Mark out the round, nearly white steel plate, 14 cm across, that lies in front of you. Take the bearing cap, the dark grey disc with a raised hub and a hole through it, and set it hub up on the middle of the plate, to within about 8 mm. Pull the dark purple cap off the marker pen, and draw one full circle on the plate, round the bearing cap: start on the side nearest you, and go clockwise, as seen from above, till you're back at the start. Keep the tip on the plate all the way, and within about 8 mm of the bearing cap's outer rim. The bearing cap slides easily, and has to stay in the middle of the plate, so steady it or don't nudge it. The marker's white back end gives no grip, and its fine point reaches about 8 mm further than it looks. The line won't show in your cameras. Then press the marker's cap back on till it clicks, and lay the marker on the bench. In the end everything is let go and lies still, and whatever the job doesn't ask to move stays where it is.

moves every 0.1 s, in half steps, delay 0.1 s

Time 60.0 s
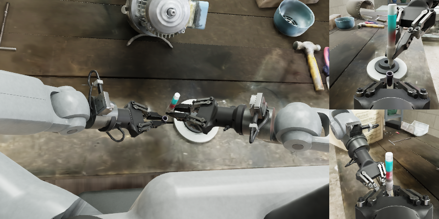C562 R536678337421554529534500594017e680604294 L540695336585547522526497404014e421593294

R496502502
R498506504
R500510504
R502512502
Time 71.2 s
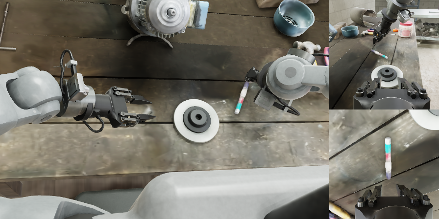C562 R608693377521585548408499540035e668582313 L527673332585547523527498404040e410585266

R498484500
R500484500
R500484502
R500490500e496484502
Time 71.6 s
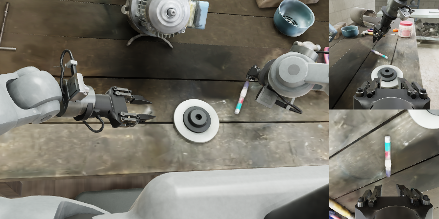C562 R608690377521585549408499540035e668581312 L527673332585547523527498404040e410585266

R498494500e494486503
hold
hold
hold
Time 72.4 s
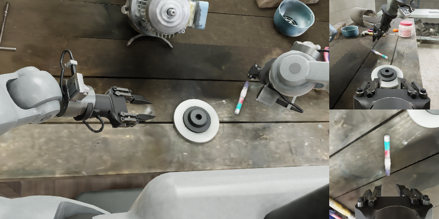C562 R608689377520585549408499540035e668580312 L527673332585547523527498404040e410585266

hold
hold
hold
hold
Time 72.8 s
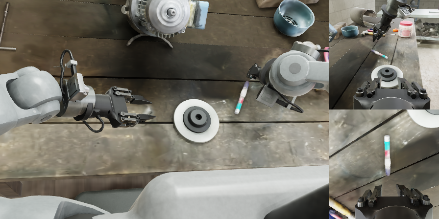C562 R608689377520585549408499540035e668580312 L527673332585547523527498404040e410585266

hold
hold
hold
hold
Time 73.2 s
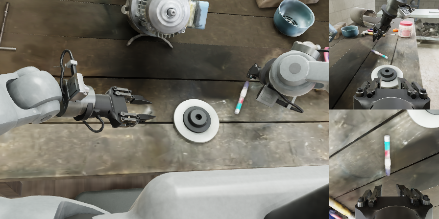C562 R608689377520585549408499540035e668580312 L527673332585547523527498404040e410585266

done
